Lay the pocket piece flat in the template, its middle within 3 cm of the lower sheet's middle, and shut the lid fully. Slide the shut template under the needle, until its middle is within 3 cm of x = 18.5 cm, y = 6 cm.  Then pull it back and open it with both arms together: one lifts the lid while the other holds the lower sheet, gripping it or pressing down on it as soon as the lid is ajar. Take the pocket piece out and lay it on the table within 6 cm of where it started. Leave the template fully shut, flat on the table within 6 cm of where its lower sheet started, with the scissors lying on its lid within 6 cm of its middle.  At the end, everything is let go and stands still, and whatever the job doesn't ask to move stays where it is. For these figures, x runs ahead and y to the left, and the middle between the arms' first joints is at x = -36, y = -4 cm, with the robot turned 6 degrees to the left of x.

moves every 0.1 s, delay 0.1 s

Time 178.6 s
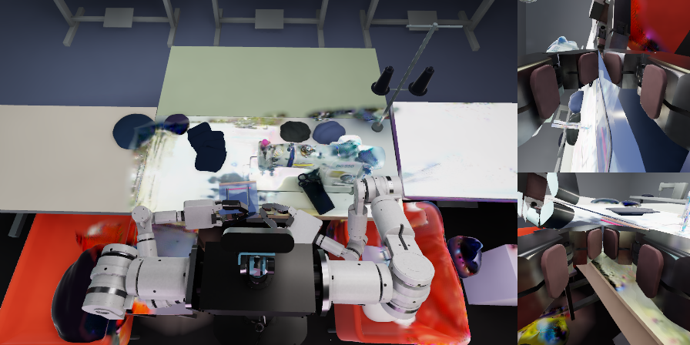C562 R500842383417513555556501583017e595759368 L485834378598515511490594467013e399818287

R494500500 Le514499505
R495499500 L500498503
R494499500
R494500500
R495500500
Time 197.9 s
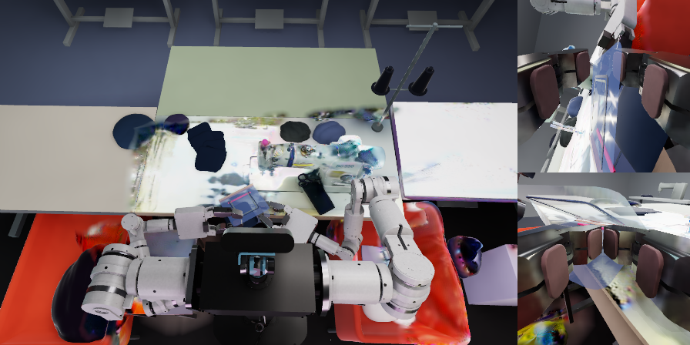C562 R497843385418513556556501583017e593759368 L477829368599506508499587451042e395817282

L493496506494499499509e489500502
L492495507491499498509
L491494510490499498500
L494495508493499499506
L493490511491498498505
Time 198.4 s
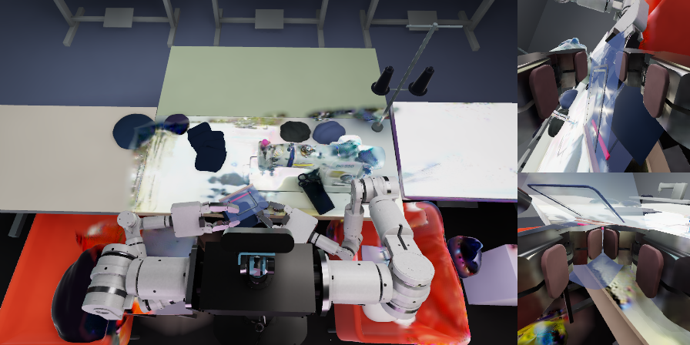C562 R497843385418513556556501583017e593759368 L474827372599505509502579439051e391818285

L490483516485497495500
L489484519483497496500
L489486519483498498500
L490489516487499499500
L493493512491500500500e498500515
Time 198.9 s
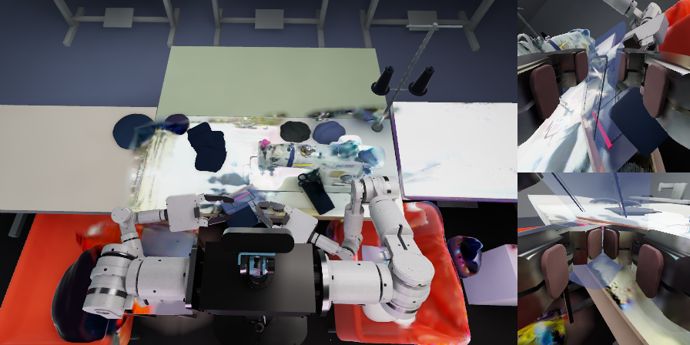C562 R497843385418513556556501583017e593759368 L469819380599504512507557418047e388818291

L494494511491500500500e500500515
L494493511492499500500
L494495511492499500500
L493496511490499500500
L493496512489499500500
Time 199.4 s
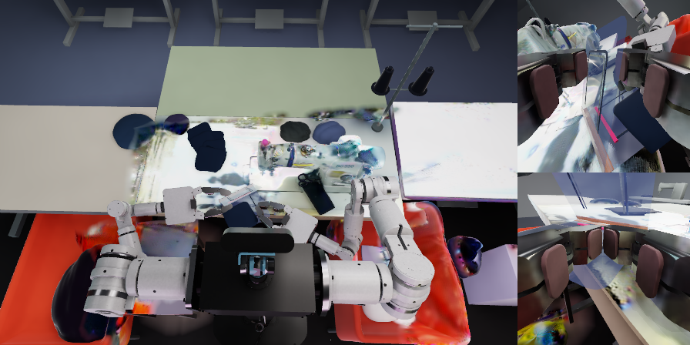C562 R497843385418513556556501583017e593759368 L466816386599506512509541409046e386817297

L496498507494500500500
L496498507494500500500
L494497511490499500500
L493496512489499501500e498498517
L496497507494500501500e502499512
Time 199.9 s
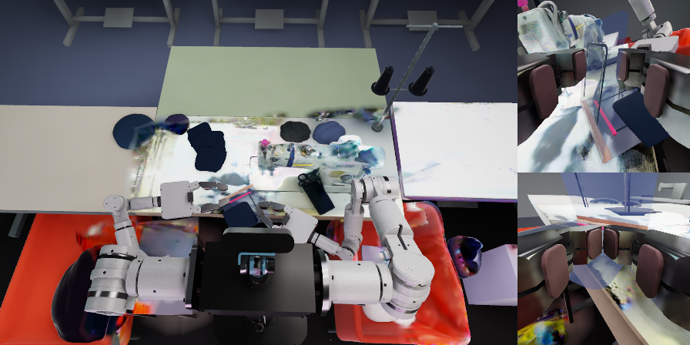C562 R497843385418513556556501583017e593759368 L463815391599510512509523403048e382816303

L497498508494500500500
L494500511490499499505
L493499512489498499500
L496499507494499500500
L496500507494500500500
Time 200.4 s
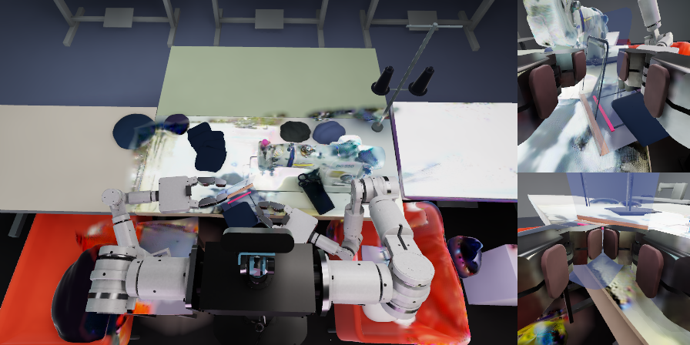C562 R497843385418513556556501583017e593759368 L461814396599512512511508401051e381815309

L494500511490499500500
L493500512489498500500
L496500507494499500500e501498510
L495501508493499500506e501497511
L494502511488498501500
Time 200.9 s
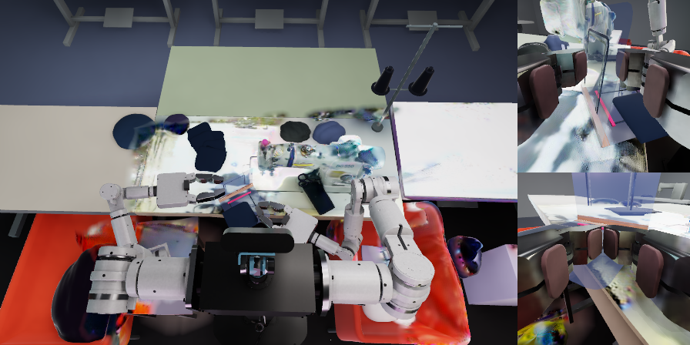C562 R497843385418513556556501583017e593759368 L458815400598514511513491401051e378813314

L494503510489499501500
L494502510490499501500
L493503511488498502500
L494503510489498502500
L495504510490498502500
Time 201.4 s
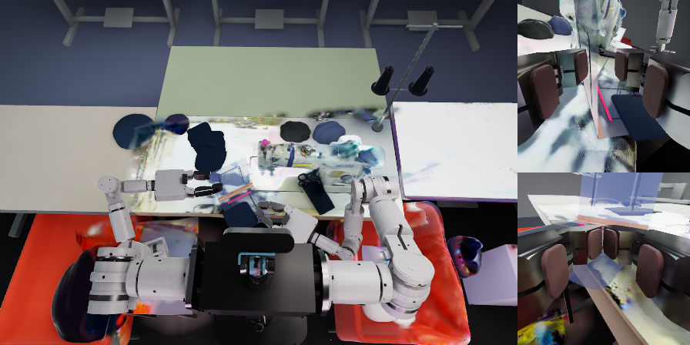C562 R497843385418513556556501583017e593759368 L455816406597520511517470406050e376811320

L494506510488498502500
L495505509489498502500
L495505510490498502500e500495513
L494506510489498502500e500494514
L495505510489497502500
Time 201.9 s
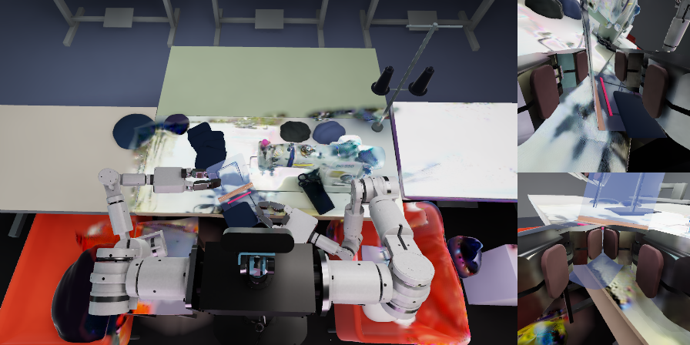C562 R497843385418513556556501583017e593759368 L452819412596527511523451416047e373808326

L495506510489497502500
L495508509489498502500
L495509508490498502500
L495509508490497503500
L495510508489497503500
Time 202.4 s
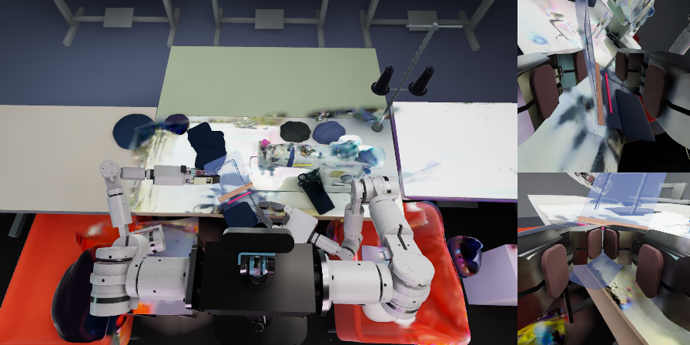C562 R497843385418513556556501583017e593759368 L450824416594534509530435430046e372805333

L496509508489498502505
L496510507489497503500
L496511507490497503500
L497512506490497503500
L499507503494498502500
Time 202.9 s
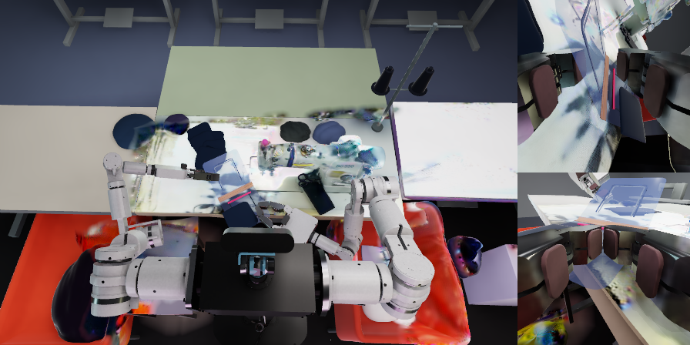C562 R497843385418513556556501583017e593759368 L448830420591541506538424447048e370802338

L499506503494498502500
L497510504491497503505
L497512505490497504500
L498507503494498502500
L497506501495498502500
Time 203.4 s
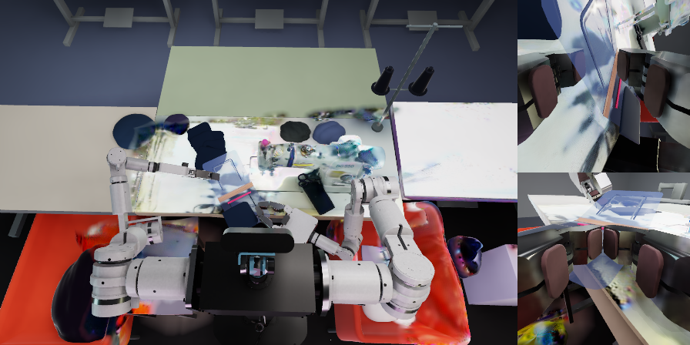C562 R497843385418513556556501583017e593759368 L447834421588547503544420460051e370799341

L494510500492496504500
L494511500491496504500
L491505498496499502505
L488501496500500501507
L486500496
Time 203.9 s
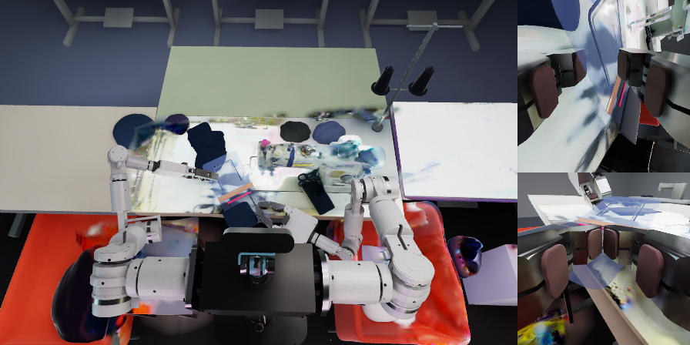C562 R497843385418513556556501583017e593759368 L443837421585552503550419469050e368798342

L486500496
L487500496
L487500496
L489500497
L481491494
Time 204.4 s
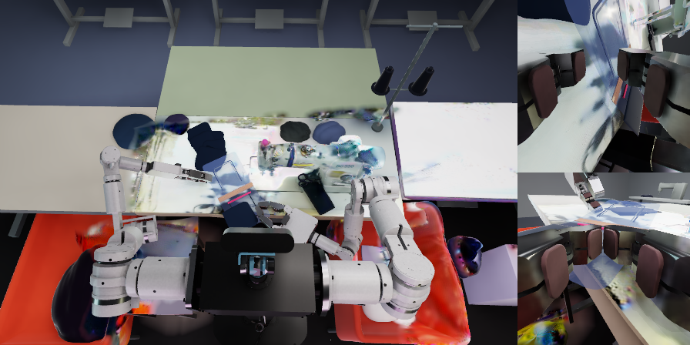C562 R497843385418513556556501583017e593759368 L436837420585552503551419469053e364797342

L473482491
L484479491500504503500
L500477491501507506500
L507484493502508507500
L510495493501508508496
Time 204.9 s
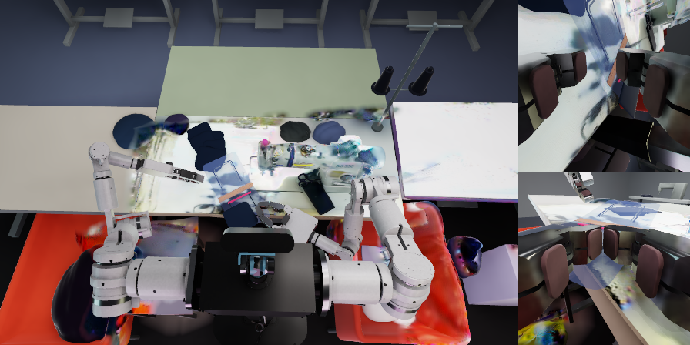C562 R497843385418513556556501583017e593759368 L430828415582558497553423465052e360792345

L511498492501508508500
L507498495501506505500
L507498495501506505500
L510498492501508507500
L511498491501509507500
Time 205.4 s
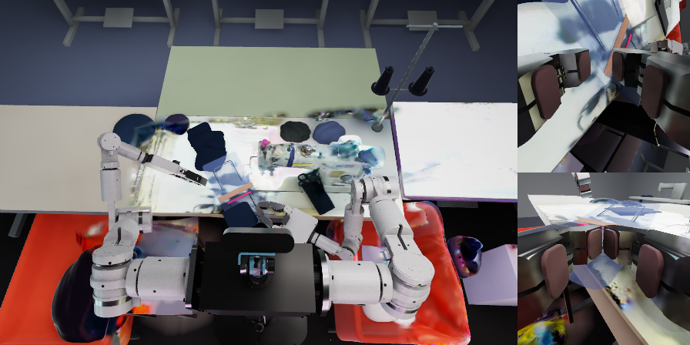C562 R497843385418513556556501583017e593759368 L434828410572568487557431456041e362788352

L508499495501506505500
L507499495501505505496
L509498492501507507495
L511498492501509507500
L508498495500506505500
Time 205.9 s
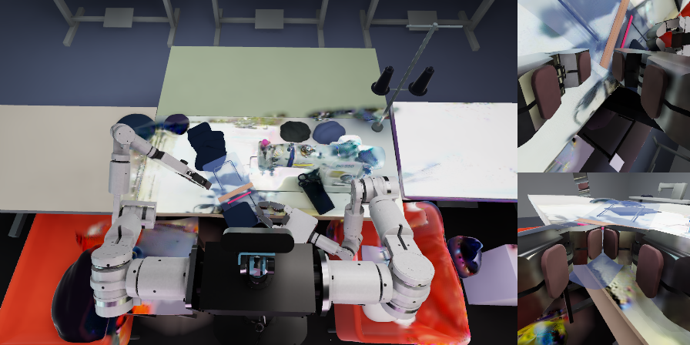C562 R497843385418513556556501583017e593759368 L439827406562576480559438448035e367783358

L508498495500506505500
L510499492501508507500
L511498491501508507500
L508498494501506505495
L508500495501506505493
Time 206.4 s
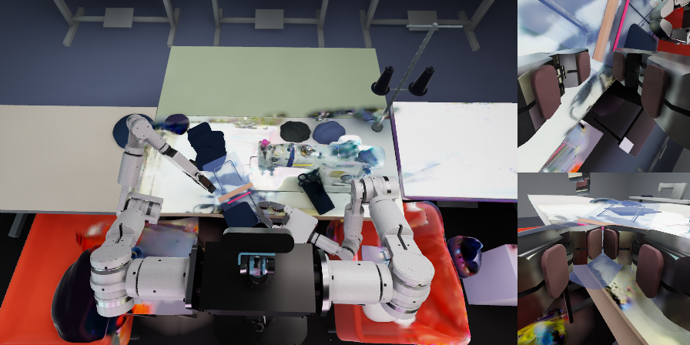C562 R497843385418513556556501583017e593759368 L443827402550582474558445440032e373778364

L511501493501507506500
L512501492501508506508
L510501493500506505500
L510502494502505505500
L511503493505505506500
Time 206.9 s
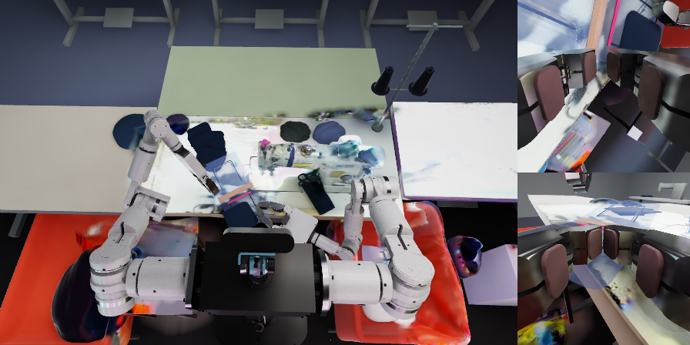C562 R497843385418513556556501583017e593759368 L447827398538588471557453432031e380775368

L512503492505504506500
L513504492505504506500
L508503495503503503500
L508503495503503503500
L510505494504503505500
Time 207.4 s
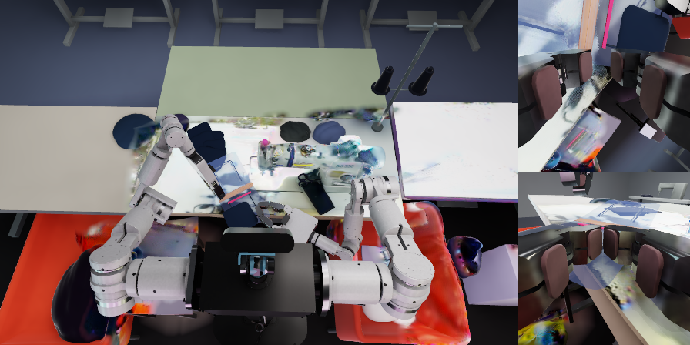C562 R497843385418513556556501583017e593759368 L452829396528593477557465426034e386776369

L513505493505504505495
L512505493505504505500
L511505493504504504508
L511505494504504504500
L511506494504503505500
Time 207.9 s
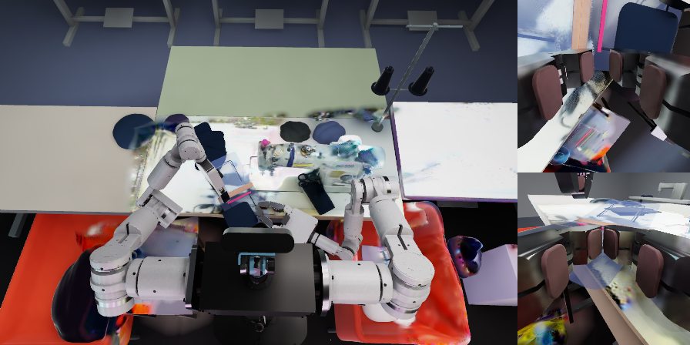C562 R497843385418513556556501583017e593759368 L458832392518597484554476419025e392777369

L510505494504503504500
L509504494503503503500
L509504495503503503500
L508504496503503503500
L506503496502502503500
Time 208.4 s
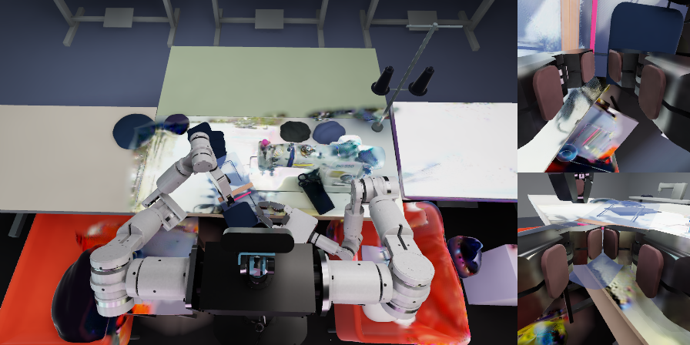C562 R497843385418513556556501583017e593759368 L463834389511599490551485416022e398778369

L505502496502501502500
L505503497502502502500
L505503497502502502495
L505502497502501502500
L505502497501501502500e502496502
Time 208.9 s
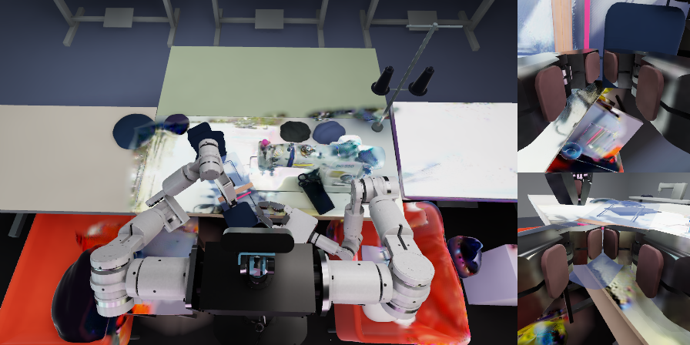C562 R497843385418513556556501583017e593759368 L465835388507600493550491414023e402778369

L504502498501502502500e501496503
L502502498
L503501498501501501500
L503501498
L503501499501501501500
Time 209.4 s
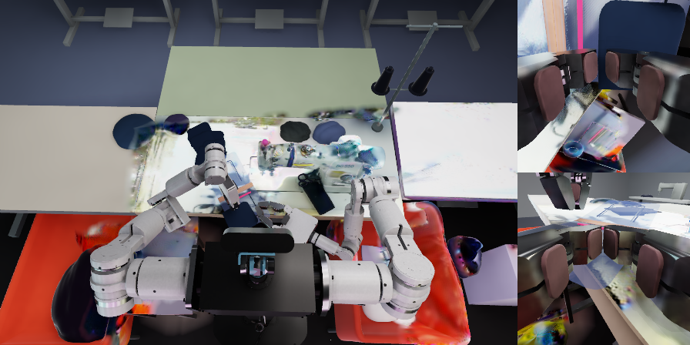C562 R497843385418513556556501583017e593759368 L466837386504600494549493413022e403777369

L502501499
L502501498501501501500
L502501499
L502501499501501501500
L502501499
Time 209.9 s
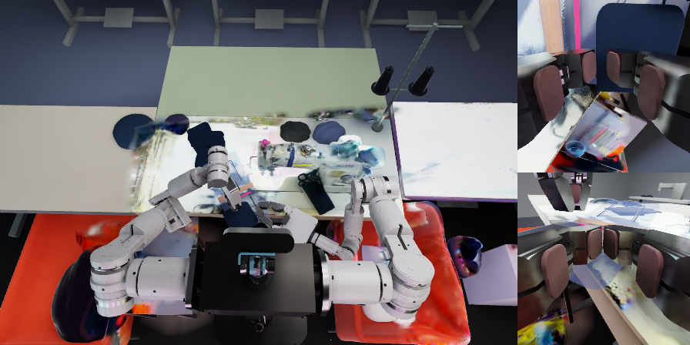C562 R497843385418513556556501583017e593759368 L468837386503600496548496412024e405777369

L502501499
L502501499501501501500e507504496
L502501499e509504496
L503501498
L502501498501501501500
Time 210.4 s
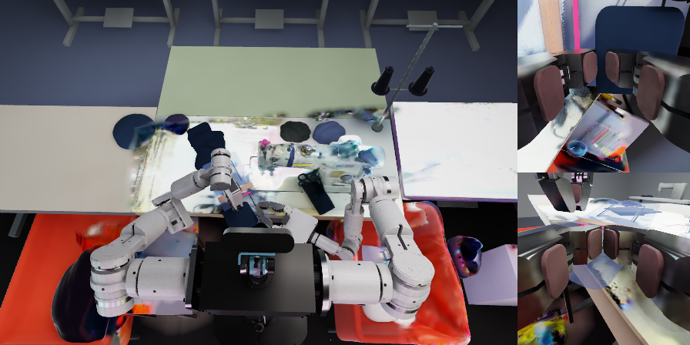C562 R497843385418513556556501583017e593759368 L469837386502600498548497412025e408778368

L502501499
hold
hold
hold
hold
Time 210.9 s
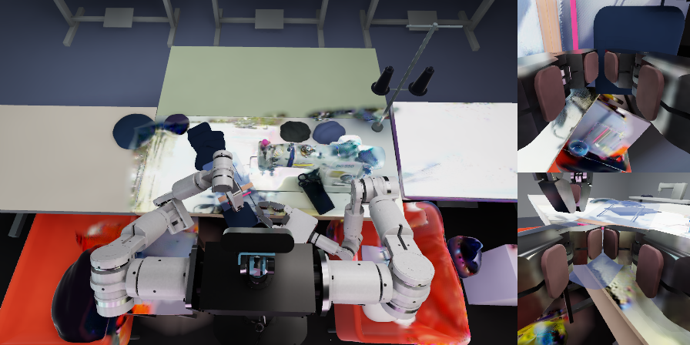C562 R497843385418513556556501583017e593759368 L469838385500600499547499412023e408778368

hold
hold
hold
hold
hold
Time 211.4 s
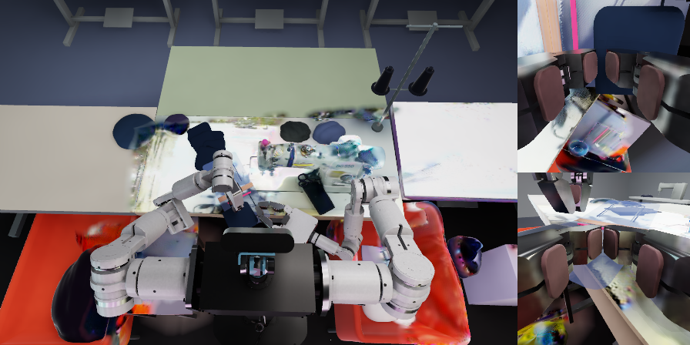C562 R497843385418513556556501583017e593759368 L469838385500600499547499412022e408778368

hold
hold
hold
hold
hold
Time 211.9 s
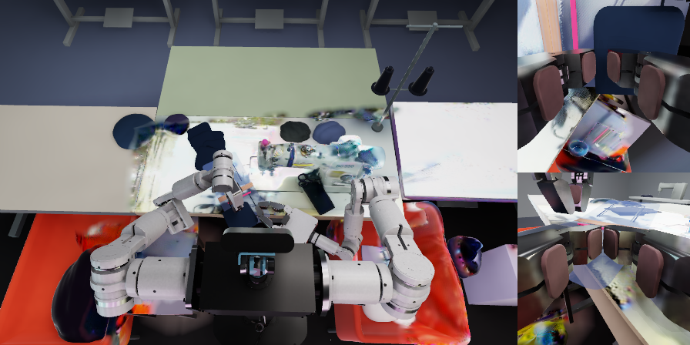C562 R497843385418513556556501583017e593759368 L469838385501600499547499412025e408778368

hold
hold
hold
hold
hold
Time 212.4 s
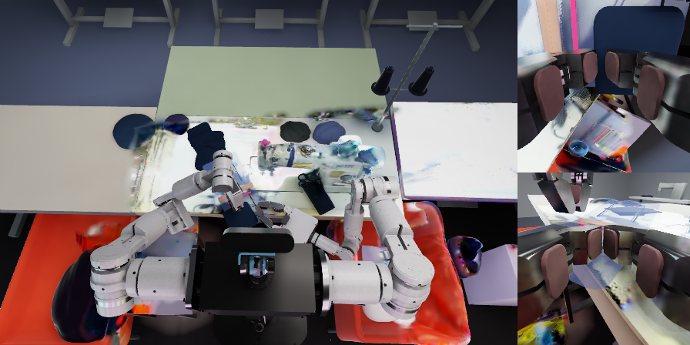C562 R497843385418513556556501583017e593759368 L469838385501600499547499412024e408778368

hold
hold
hold
hold
hold
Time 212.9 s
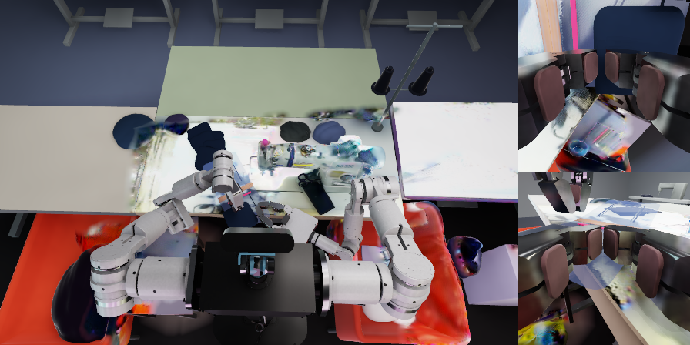C562 R497843385418513556556501583017e593759368 L469838385501600499547499412022e408778368

hold
hold
hold
hold
hold
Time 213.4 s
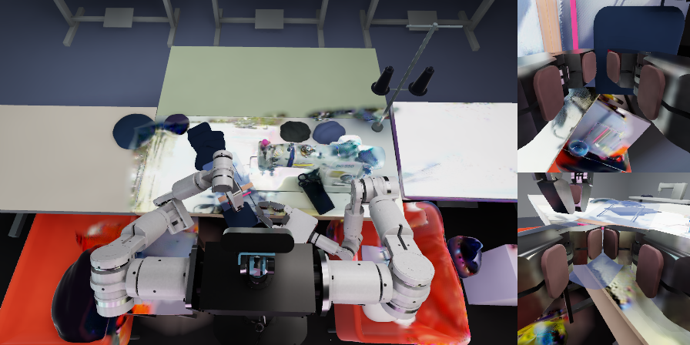C562 R497843385418513556556501583017e593759368 L469838385500600499547499412024e408778368

hold
hold
hold
hold
hold
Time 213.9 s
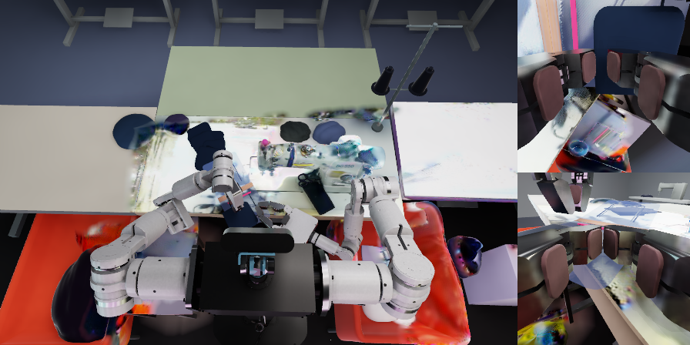C562 R497843385418513556556501583017e593759368 L469838385500600499547499412025e408778368

hold
hold
hold
hold
hold
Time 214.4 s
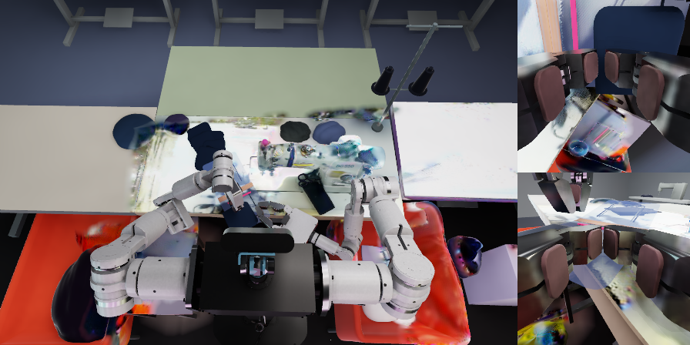C562 R497843385418513556556501583017e593759368 L469838385501600499547499412024e408778368

hold
hold
hold
L499503500
L499505501
